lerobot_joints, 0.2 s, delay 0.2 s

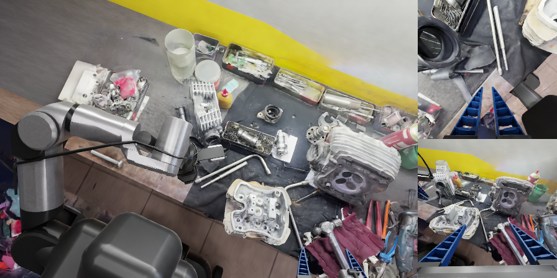R joints 51 -57 -95 -124 54 -76 66, 241 -417 213, 77 28 -58, 36 -93 3, 101. L joints -122 48 -80 -102 -66 -80 -120, 320 -2 95, 11 -7 -99, -79 -62 -5, 19. Camera 182 -132 1004, 26 11 -96, 41 -91 0
{"right_j1.pos": 50.7, "right_j2.pos": -56.9, "right_j3.pos": -95.3, "right_j4.pos": -124.2, "right_j5.pos": 54.5, "right_j6.pos": -76.1, "right_j7.pos": 66.2, "right_grip.pos": 100, "left_j1.pos": -122.2, "left_j2.pos": 47.9, "left_j3.pos": -80.3, "left_j4.pos": -102.2, "left_j5.pos": -66.2, "left_j6.pos": -80.4, "left_j7.pos": -120.5, "left_grip.pos": 19}

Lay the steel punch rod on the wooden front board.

{"right_j1.pos": 50.7, "right_j2.pos": -56.9, "right_j3.pos": -95.3, "right_j4.pos": -124.2, "right_j5.pos": 54.5, "right_j6.pos": -76.1, "right_j7.pos": 66.2, "right_grip.pos": 100, "left_j1.pos": -120.3, "left_j2.pos": 31.8, "left_j3.pos": -78.8, "left_j4.pos": -87.0, "left_j5.pos": -68.6, "left_j6.pos": -79.5, "left_j7.pos": -134.4, "left_grip.pos": 18}
